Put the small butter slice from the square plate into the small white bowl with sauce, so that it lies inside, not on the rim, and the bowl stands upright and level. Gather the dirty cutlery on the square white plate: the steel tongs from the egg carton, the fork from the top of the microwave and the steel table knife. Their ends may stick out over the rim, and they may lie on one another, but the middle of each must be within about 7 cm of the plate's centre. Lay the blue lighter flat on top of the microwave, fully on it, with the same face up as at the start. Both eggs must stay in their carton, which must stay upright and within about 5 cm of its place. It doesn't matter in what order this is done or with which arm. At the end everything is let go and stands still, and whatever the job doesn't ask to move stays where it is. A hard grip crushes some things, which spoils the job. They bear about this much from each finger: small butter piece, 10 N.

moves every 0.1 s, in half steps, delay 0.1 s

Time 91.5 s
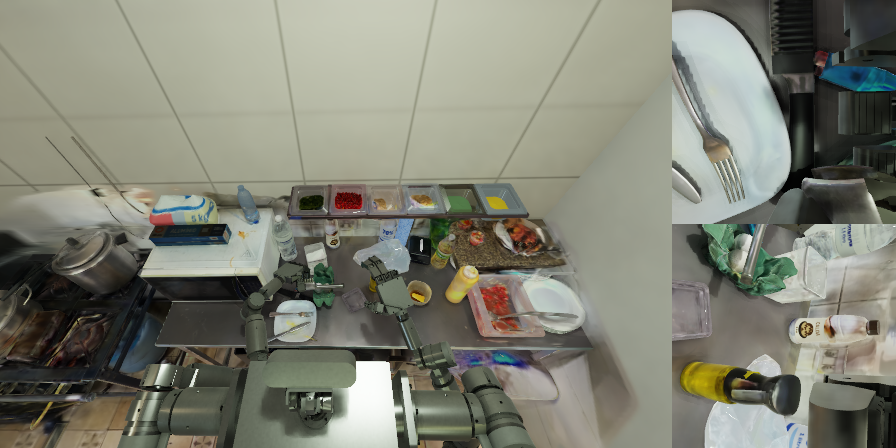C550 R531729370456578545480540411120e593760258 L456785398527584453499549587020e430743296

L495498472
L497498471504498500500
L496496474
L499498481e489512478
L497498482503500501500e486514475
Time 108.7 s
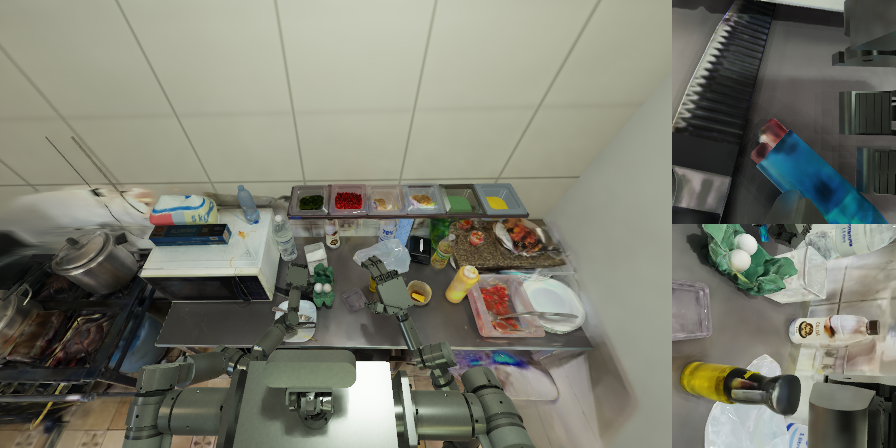C550 R531729370456578545480540411121e593760258 L447806416488599495458500591023e416744306

hold
L495480498502504499500
L492460497502508499500
L488432492501514497500
L481408490502520495500
L482408486502522495500
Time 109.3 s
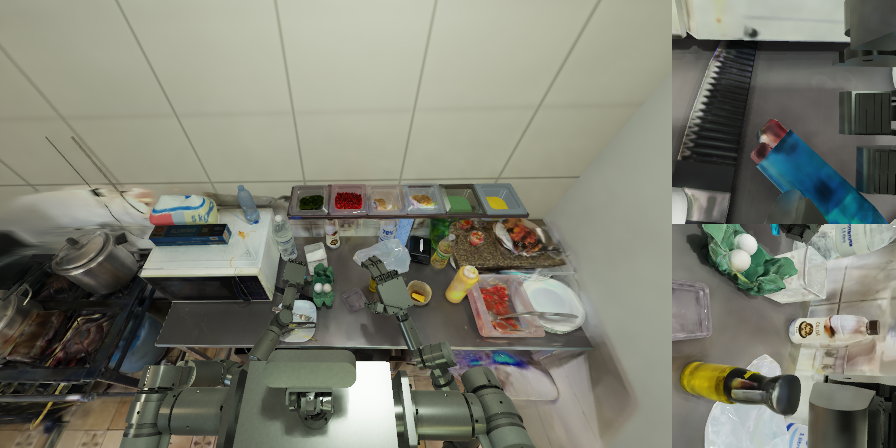C550 R531729370456578545480540411121e593760258 L445793416488599498466498594022e415749298

L479398491506522493500
L477402492504520494500
L481396490505522496500
L477404490502520495500
L480396493503522497500
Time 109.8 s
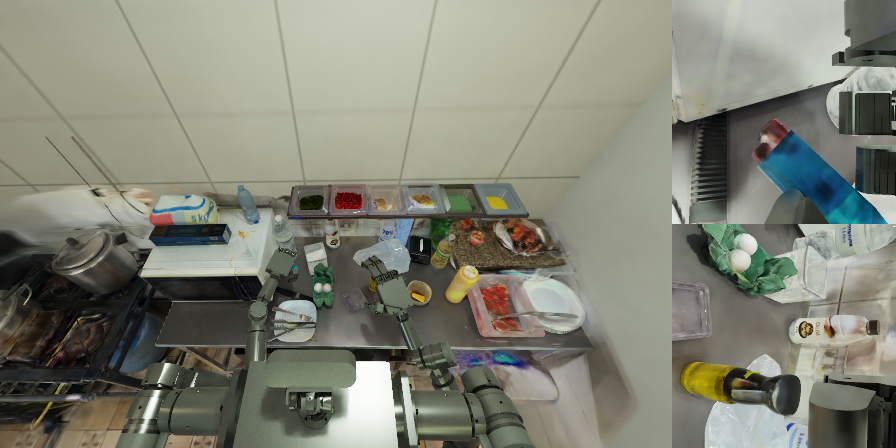C550 R531729370456578545480540411121e593760258 L439766413493600504486495599022e425748290

L475400497502520499500
L471396503503520501500
L464400512501518504500
L459402520500516504500
L457402523498516505500
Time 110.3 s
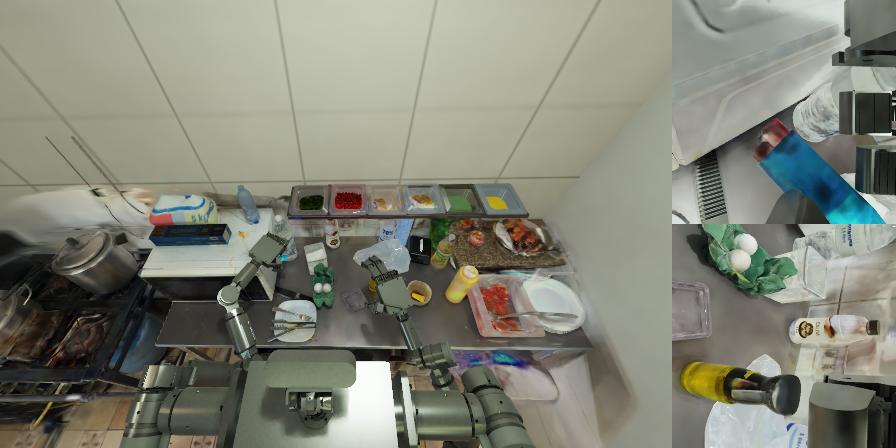C550 R531729370456578545480540411121e593760258 L432739414495600506504495600021e422743306

L458402525498514505500
L469426519500510504500
L475446514500508504500
L488472507
L496492501
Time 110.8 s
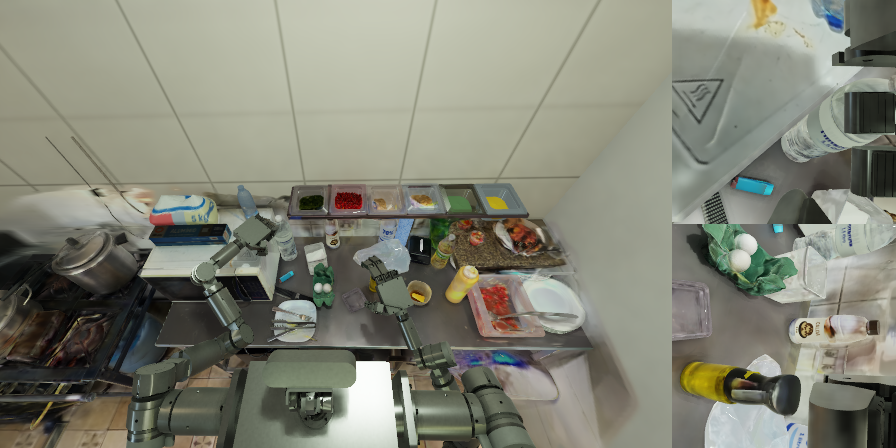C550 R531729370456578545480540411121e593760258 L423720419491599505515496599021e412733325

hold
hold
hold
hold
L506510498502498499509
L510522498501496497509
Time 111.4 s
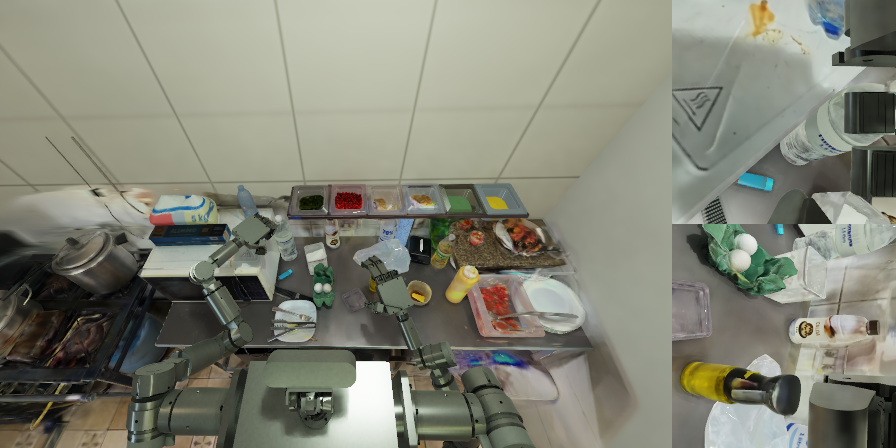C550 R531729370456578545480540411121e593760258 L423720419491599505514497599023e412732325

L511526496
L511526496500496500500
L511526496500494500500
L511526496
L511526496499496498500
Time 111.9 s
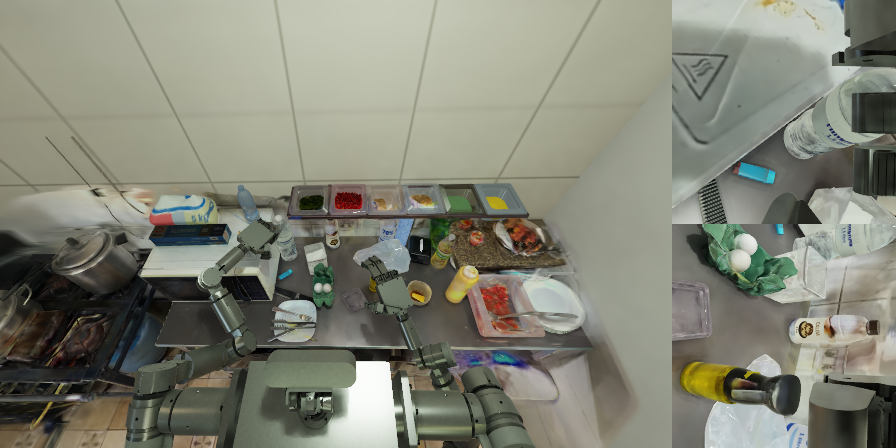C550 R531729370456578545480540411121e593760258 L426727417492600504511497599028e415737320

L511526496501494497500
L511526496
L511526496499496498500
L506514498
L507516497500496500515
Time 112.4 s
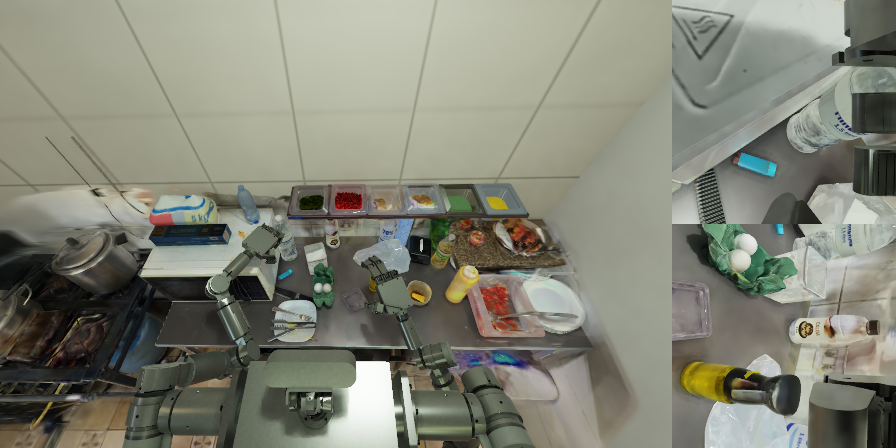C550 R531729370456578545480540411121e593760258 L429733416494600504507496600028e418740313

L510522498500496500514
L511526496500496500506
L511526496502496499500
L511526496501496497500
L511526496499494498500
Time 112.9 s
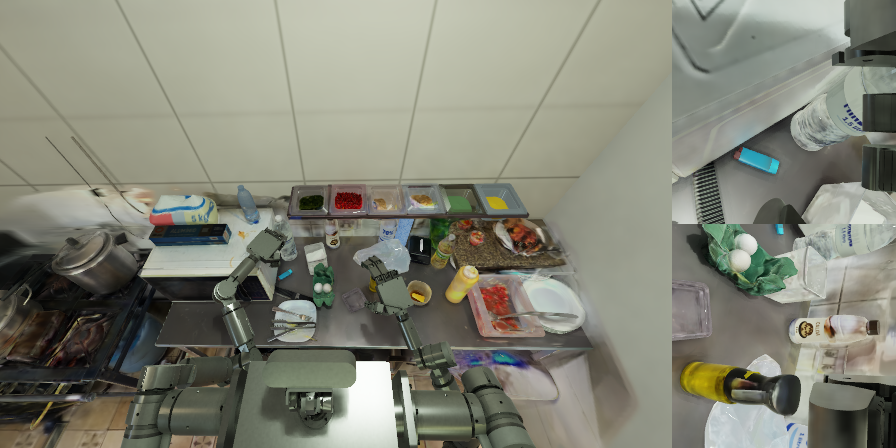C550 R531729370456578545480540411121e593760258 L431739416493600505503495600041e421743308

L511526496
L507516497
L504518499500496500500
L504524500497492499500
L504528500497494499500
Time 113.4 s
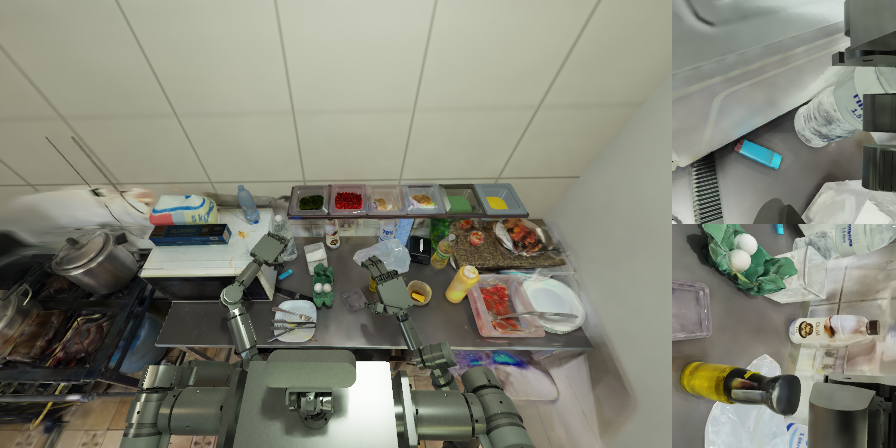C550 R531729370456578545480540411121e593760258 L433744415494600504498495600041e423744303

L504528500498494501500
L506528500497494499500
L506528500497494499500
L504528500498492501500
L502516499
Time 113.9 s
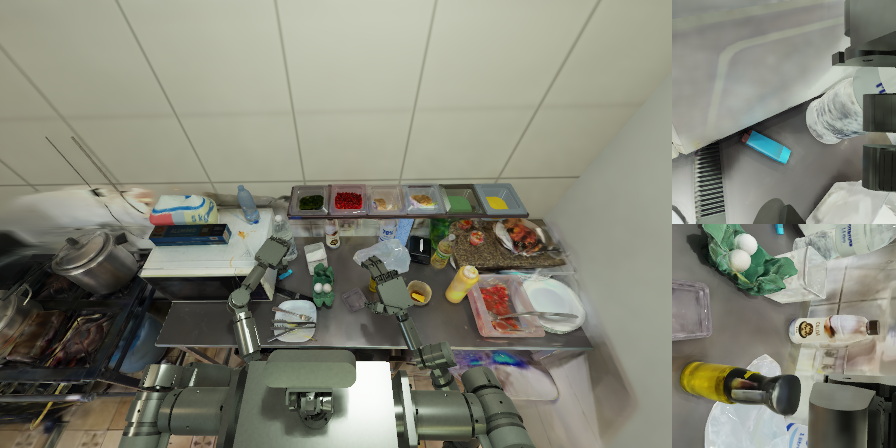C550 R531729370456578545480540411121e593760258 L434752415494600502493498600041e425745299

L500516500498496501500
L499524503496494500500
L501528502496494500500
L501528504496494501500
L500528504496492501500
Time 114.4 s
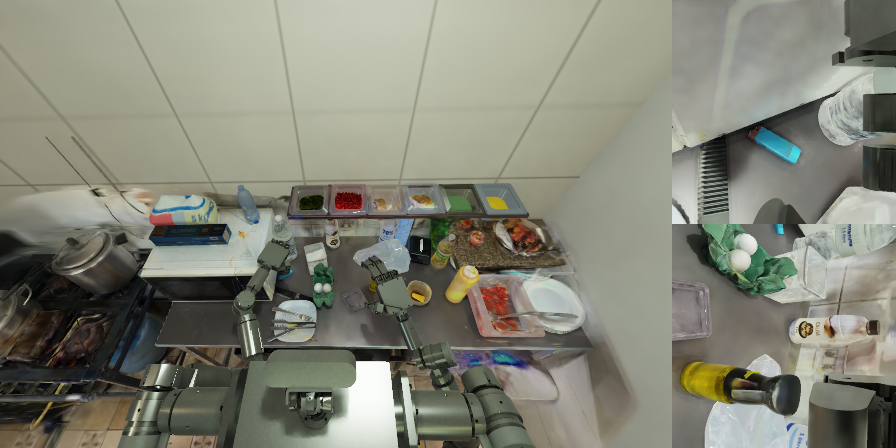C550 R531729370456578545480540411121e593760258 L435758416493600499487500599041e427744297

L499528503496492500500
L501526502496492500500
L501518502
L499520503498496501509
L499526503496494501509
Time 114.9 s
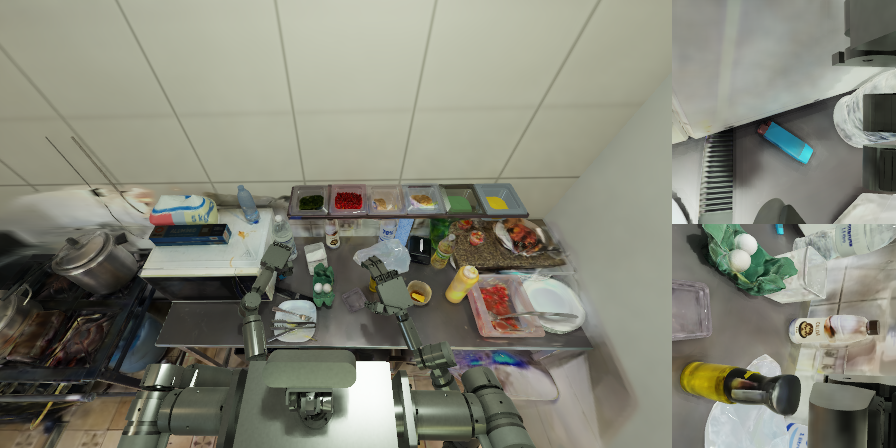C550 R531729370456578545480540411121e593760258 L435764416493600495481504598044e429744295

L499528503496492501500
L501526504496492501500
L501526502496492500500
L499526503497492499500
L500528504496494501500e494504502
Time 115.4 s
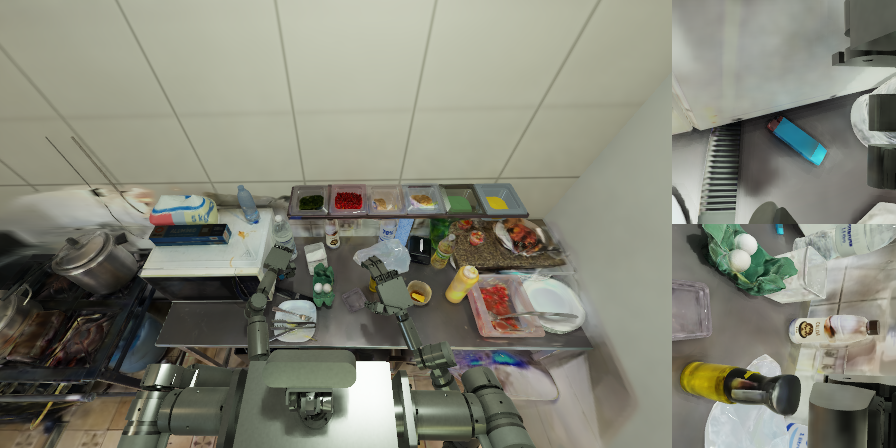C550 R531729370456578545480540411121e593760258 L435771417493599491474507596049e430743295

L499520503
L499518503498494501500
L499524503497492499500
L499526503496492501500
L499526503496492501500
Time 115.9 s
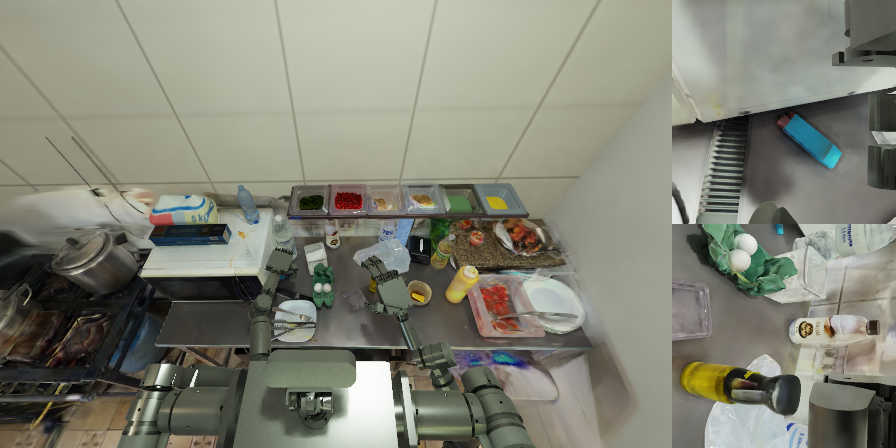C550 R531729370456578545480540411121e593760258 L435778418493599488469509595049e430743296

L499526503496494500500
L500528504496494501500
L500526504496492501500
L499518503498494501500
L501518502498494501500
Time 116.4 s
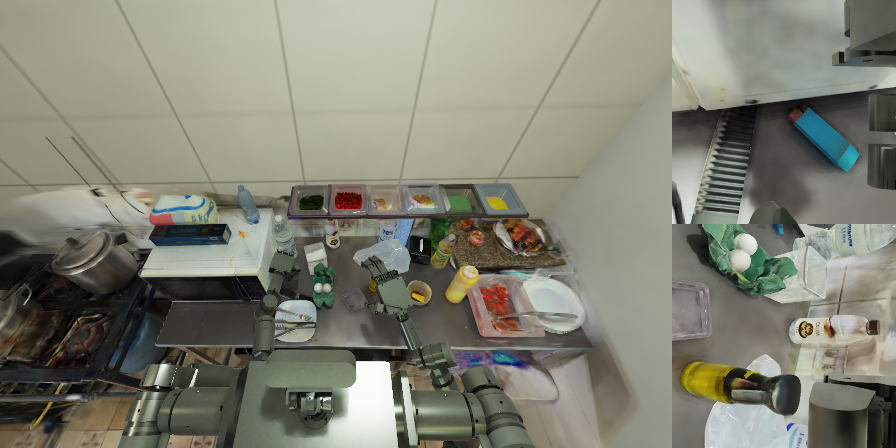C550 R531729370456578545480540411121e593760258 L435785418493598484463512592049e431741297

L499524503496494501500
L500522504498494501500
L500520504497494499500
L499518503497496499500
L501516502498496501500
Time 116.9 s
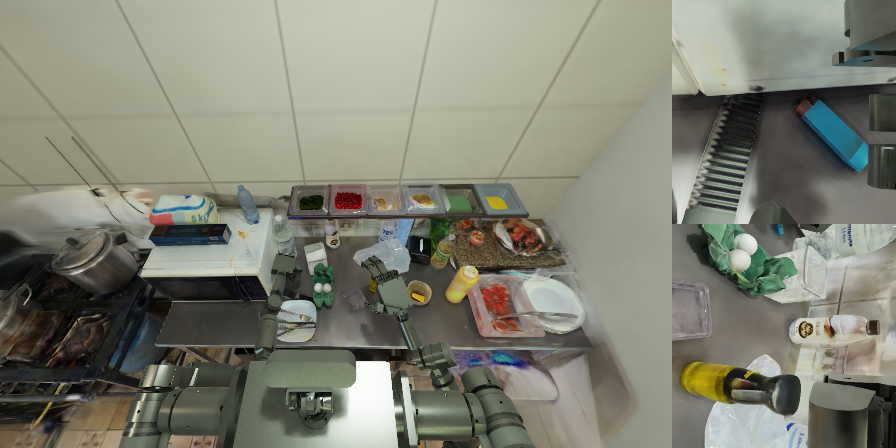C550 R531729370456578545480540411121e593760258 L435791419494598481458515590049e431740299

L501516502498496501500
L499514503498496501500
L498512501498496501500
L500510500
L501508502498498501500
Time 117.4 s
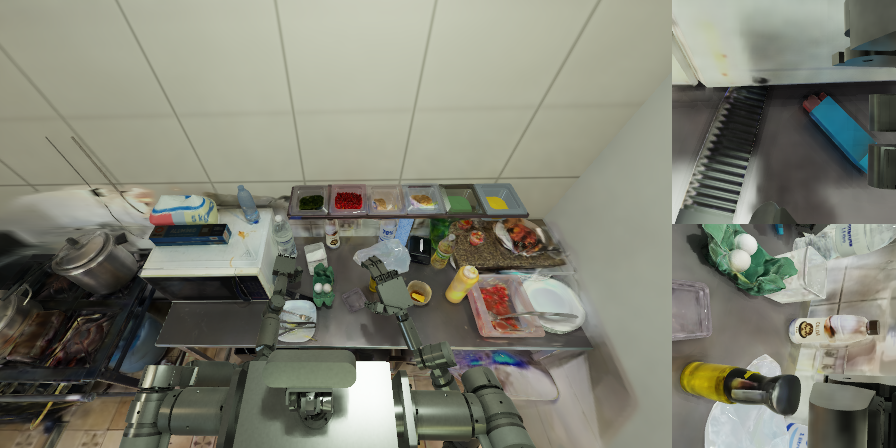C550 R531729370456578545480540411121e593760258 L435795419494598479455516588049e431740301

L499506503
L499506503500498500500
L500508500500496500500
L500506500
L500506500
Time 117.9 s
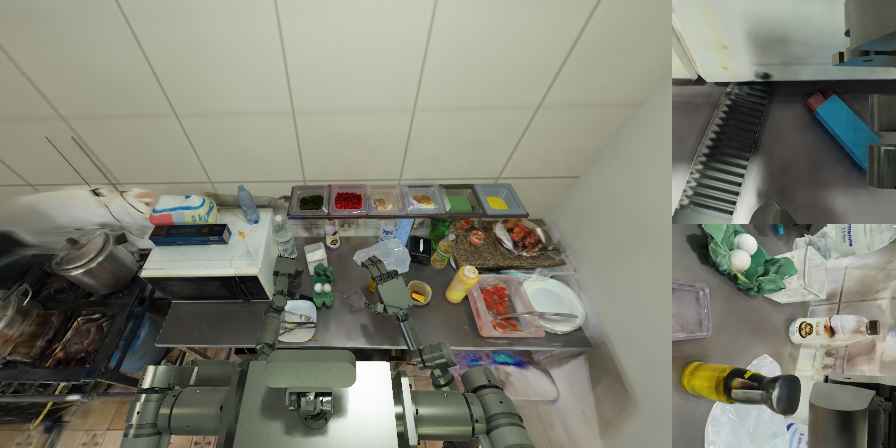C550 R531729370456578545480540411121e593760258 L435797420495597478453517587049e430739303

L498506501498498501500
L499506503
L501504502
L500504500
L498504501500498500500
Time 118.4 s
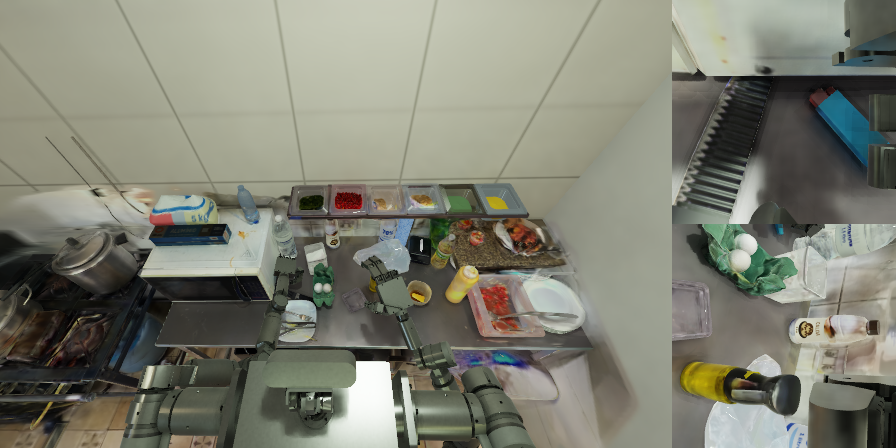C550 R531729370456578545480540411121e593760258 L435799420495597477452518586049e430739304

L498504501
L500504500
L500504500498498501500
L501504502
L501504502
